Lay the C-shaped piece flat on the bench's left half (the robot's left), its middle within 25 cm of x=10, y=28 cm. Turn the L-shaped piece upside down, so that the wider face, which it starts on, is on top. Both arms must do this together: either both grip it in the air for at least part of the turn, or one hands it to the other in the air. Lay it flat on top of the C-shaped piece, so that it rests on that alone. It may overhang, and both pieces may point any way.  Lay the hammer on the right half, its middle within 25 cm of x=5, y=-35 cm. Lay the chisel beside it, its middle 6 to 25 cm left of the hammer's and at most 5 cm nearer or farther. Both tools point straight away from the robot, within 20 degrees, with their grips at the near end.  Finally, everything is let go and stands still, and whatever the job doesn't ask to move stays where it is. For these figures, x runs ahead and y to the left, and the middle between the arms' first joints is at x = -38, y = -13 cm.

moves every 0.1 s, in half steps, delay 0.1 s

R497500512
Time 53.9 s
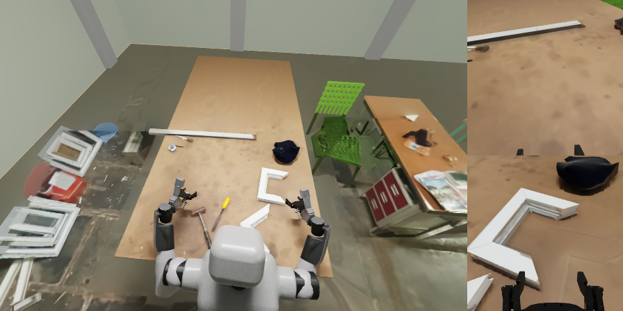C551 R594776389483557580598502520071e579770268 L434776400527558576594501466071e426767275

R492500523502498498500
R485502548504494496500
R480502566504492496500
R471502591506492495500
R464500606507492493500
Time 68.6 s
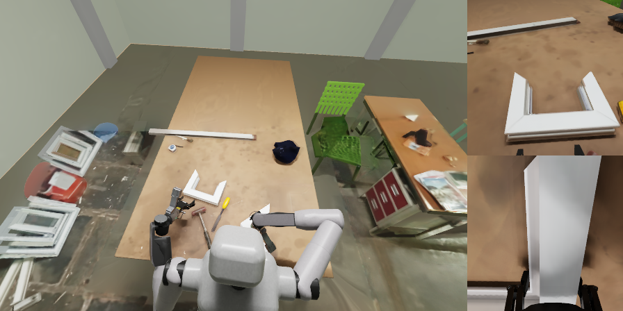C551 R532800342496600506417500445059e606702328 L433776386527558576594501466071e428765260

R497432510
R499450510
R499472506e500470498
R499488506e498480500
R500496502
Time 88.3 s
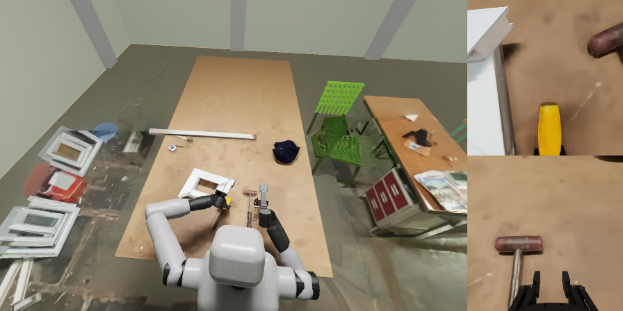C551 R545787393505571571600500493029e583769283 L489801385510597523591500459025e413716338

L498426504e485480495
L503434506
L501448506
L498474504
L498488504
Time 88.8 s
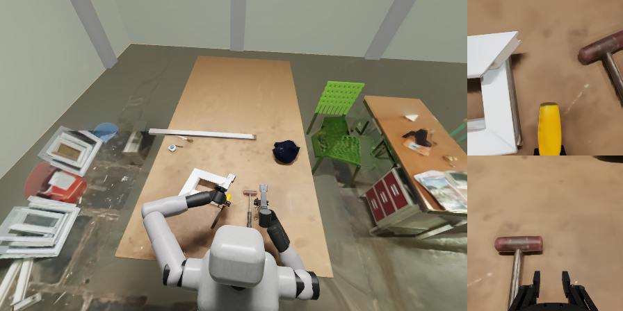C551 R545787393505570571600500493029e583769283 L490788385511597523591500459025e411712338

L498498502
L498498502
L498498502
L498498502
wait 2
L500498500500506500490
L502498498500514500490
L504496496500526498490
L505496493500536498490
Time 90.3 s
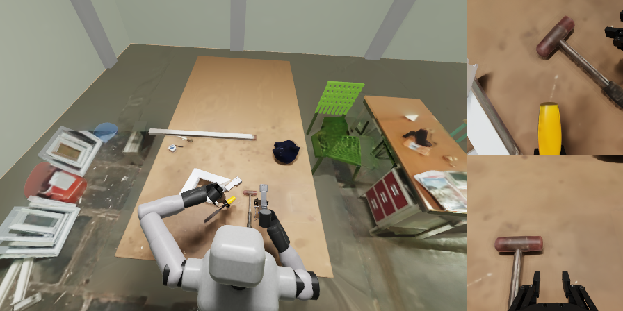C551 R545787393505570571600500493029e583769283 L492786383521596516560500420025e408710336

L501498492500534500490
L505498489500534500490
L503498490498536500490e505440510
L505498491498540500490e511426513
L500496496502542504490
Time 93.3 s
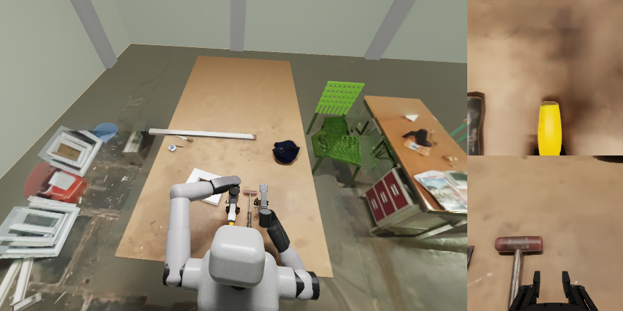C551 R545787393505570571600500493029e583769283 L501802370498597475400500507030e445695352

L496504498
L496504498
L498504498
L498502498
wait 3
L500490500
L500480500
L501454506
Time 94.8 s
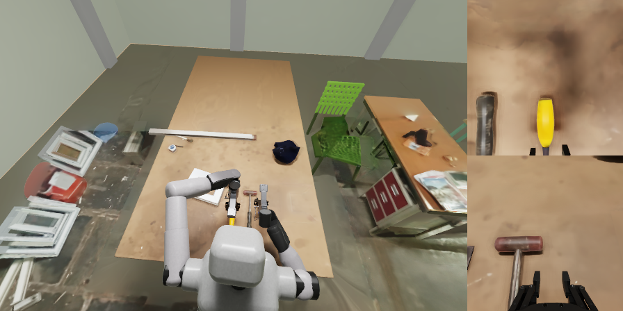C551 R545787393505570571600500493029e583769283 L501785371499597474400501506036e442686350

L498480504
L500492502
hold
hold
hold
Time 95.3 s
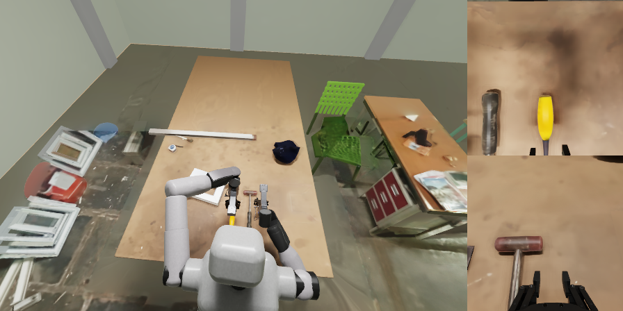C551 R545787393505570571600500493029e583769283 L501783371498597475400500507036e443681349

hold
hold
hold
hold
hold
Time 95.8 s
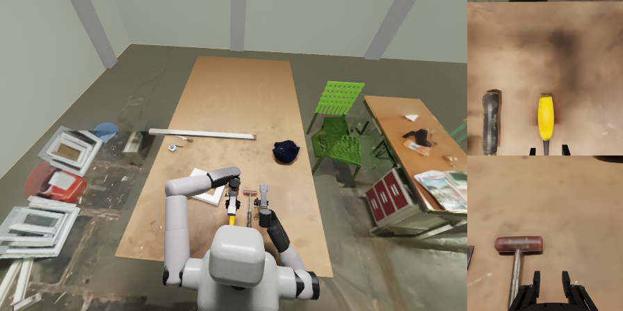C551 R545787393505570571600500493029e583769283 L501783371499597475400500507036e444681349

hold
hold
hold
hold
hold
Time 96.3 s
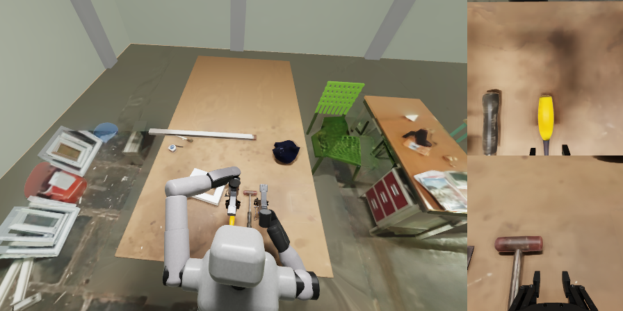C551 R545787393505570571600500493029e583769283 L501783371498597475400500507036e444681349

done
